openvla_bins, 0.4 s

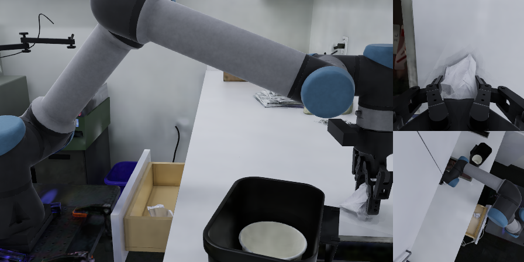R 341 137 785, 1 95 31, 2 -31 95, 54. Camera 409, 0 -95 -31

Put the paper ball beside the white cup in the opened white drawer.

129 126 127 128 128 127 5
